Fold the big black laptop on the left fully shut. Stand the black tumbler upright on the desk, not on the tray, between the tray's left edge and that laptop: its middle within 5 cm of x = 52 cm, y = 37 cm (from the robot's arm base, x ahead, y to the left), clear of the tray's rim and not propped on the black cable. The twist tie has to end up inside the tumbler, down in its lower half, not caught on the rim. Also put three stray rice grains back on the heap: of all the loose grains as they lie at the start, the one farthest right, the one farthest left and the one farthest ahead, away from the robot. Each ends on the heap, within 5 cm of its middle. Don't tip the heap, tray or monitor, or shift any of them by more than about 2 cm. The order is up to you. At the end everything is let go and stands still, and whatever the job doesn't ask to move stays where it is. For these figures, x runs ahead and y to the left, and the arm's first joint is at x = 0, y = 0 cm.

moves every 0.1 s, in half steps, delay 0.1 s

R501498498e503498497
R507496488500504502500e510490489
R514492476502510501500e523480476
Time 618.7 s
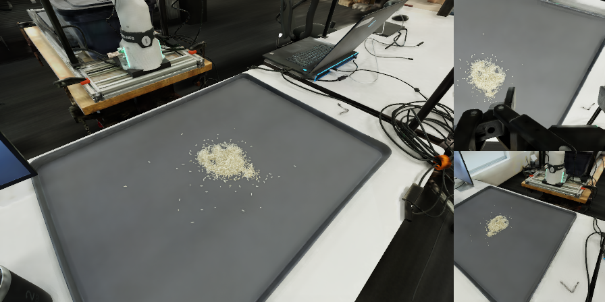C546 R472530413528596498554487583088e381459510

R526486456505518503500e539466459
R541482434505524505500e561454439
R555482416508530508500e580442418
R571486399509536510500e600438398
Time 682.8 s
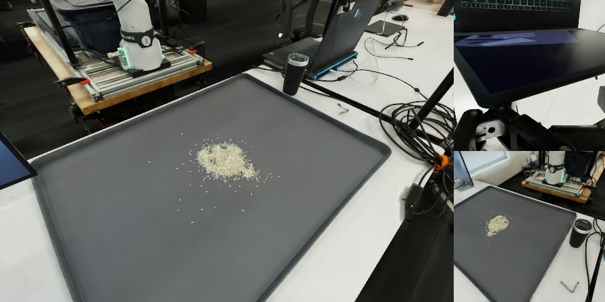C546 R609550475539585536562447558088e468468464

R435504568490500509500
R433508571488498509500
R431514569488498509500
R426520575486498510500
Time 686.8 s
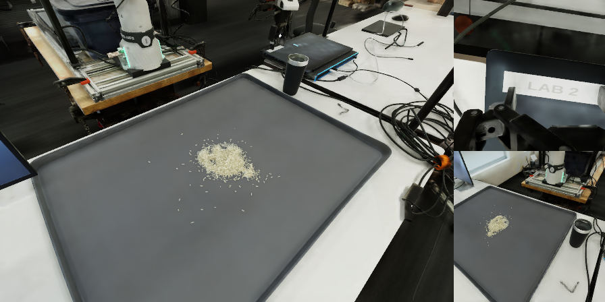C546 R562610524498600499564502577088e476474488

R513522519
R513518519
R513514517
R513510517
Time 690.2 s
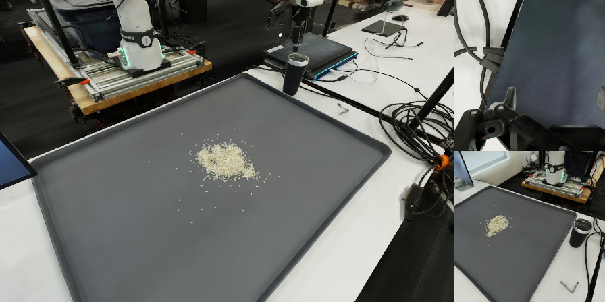C546 R581599495517599501540493592088e474471476

R508448436499478488500
R510450434499476488500
R514448424498472486500
R506452441499478490500
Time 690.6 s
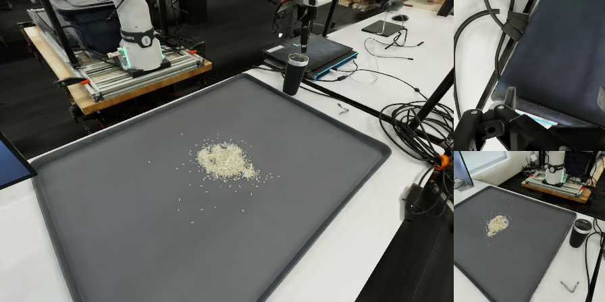C546 R586596485523597502530491595088e473471471

R508456436499478490500
R512458433499476488500
R518460425500472485500
R512464441501478489500
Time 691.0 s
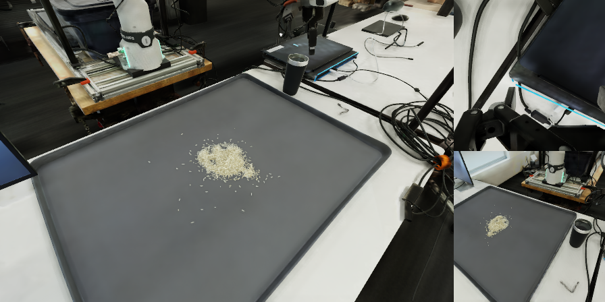C546 R589593474528596503520492598088e472471466

R515474438501478489500
R521480437501476487500
R527482427502472485500
R523484445503478487500
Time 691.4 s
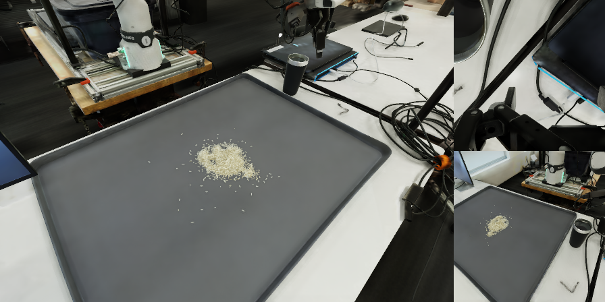C546 R591592464532595505509492599088e471472459

R525488438503478487500
R529490435502476485500
R533492426502474485500
R526490442503480487500
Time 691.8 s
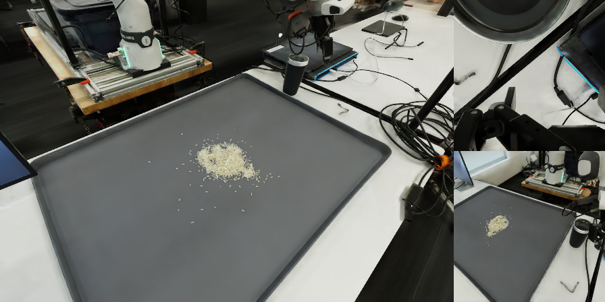C546 R593594454536593508500492600088e471475453

R527494437503478487500
R527498435502476485500
R531500426502474483500
R526494442500480485500
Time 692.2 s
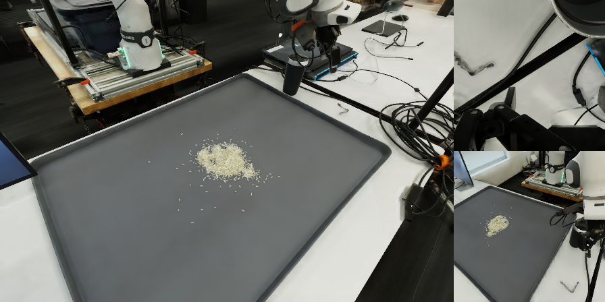C546 R596597442540591512489492599088e471481444

R527498437500480485500
R531498436500476484500
R533500426499472482500
R528494439500478485500
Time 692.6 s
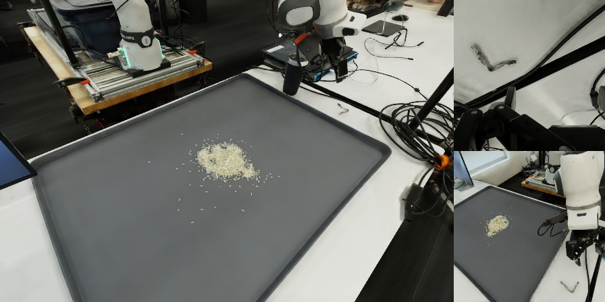C546 R598600433543589514481493598088e470487436

R526498433500478485500
R528498433500476485500
R528498431500474485500
R526494440499476488500
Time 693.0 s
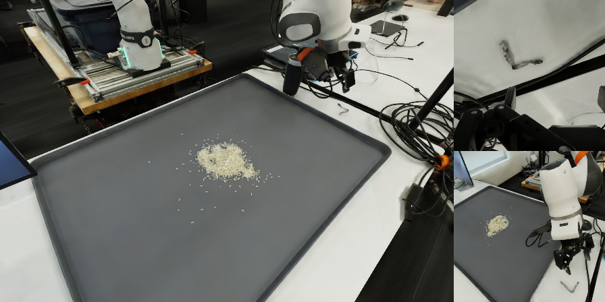C546 R601604422548586519471495596088e469496428

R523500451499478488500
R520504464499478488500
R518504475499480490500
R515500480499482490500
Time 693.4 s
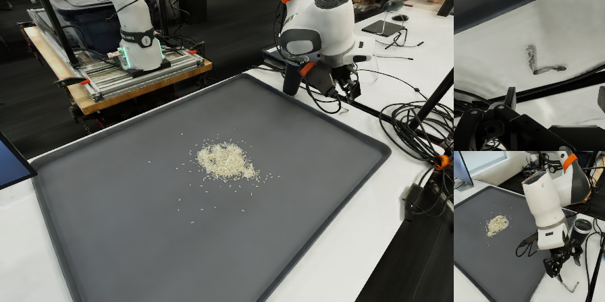C546 R602609415550583523464496593088e468504423

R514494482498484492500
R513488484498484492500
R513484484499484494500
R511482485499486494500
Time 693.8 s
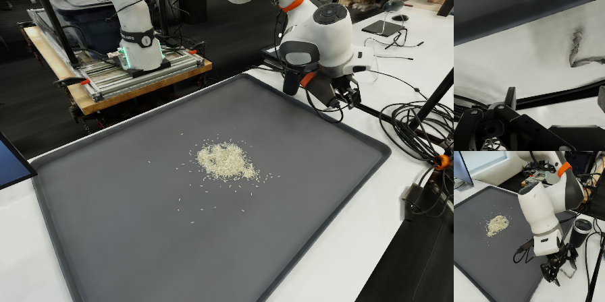C546 R603613413551582525460497592088e468510421

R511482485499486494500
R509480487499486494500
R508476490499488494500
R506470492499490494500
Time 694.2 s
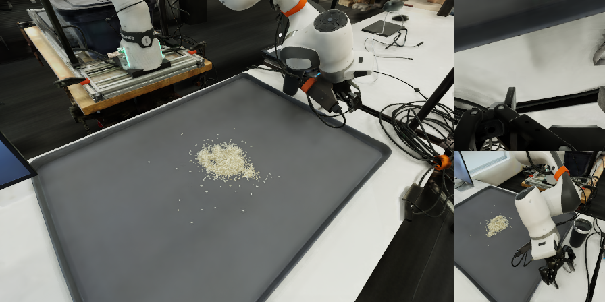C546 R604615412552581526458498591088e468513420

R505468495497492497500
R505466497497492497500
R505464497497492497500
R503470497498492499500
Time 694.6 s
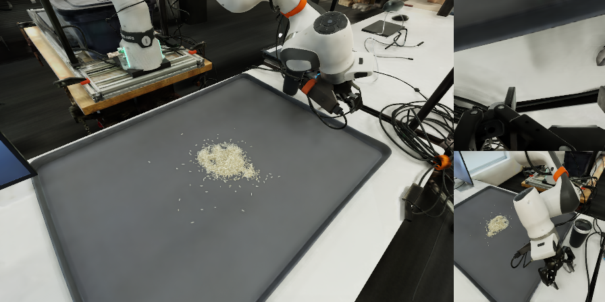C546 R605614411553581527456499590088e468514420

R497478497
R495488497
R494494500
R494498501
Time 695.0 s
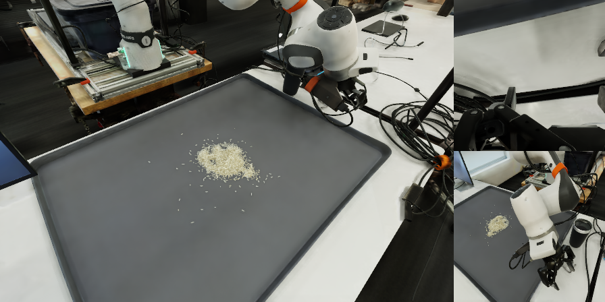C546 R605611411553580528454499589088e468513419

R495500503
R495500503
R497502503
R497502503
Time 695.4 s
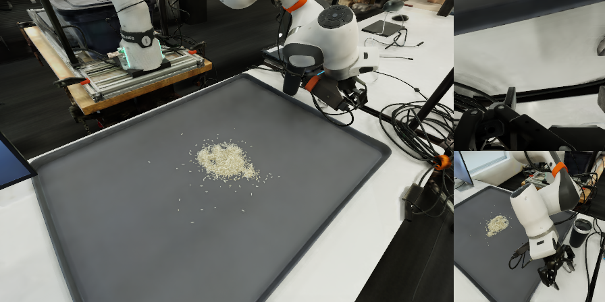C546 R605611411552581528454499589088e467513419

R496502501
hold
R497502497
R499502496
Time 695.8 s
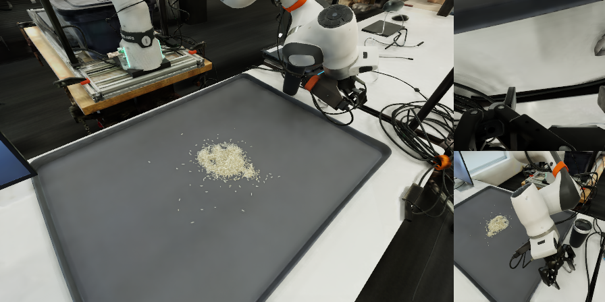C546 R605611411552581528453499588088e467513419

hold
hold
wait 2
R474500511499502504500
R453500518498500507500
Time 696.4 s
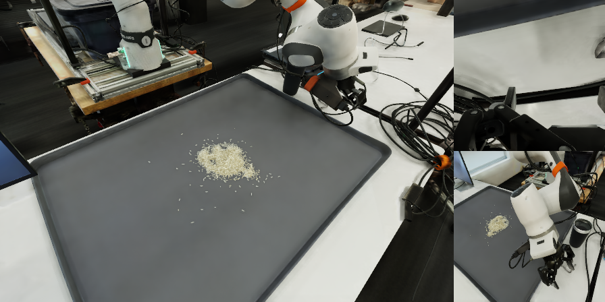C546 R604611411551581528453499588088e467511419

R438498522496500509500
R448494515496502507500
R452494512495502505500
R456494513495502505500
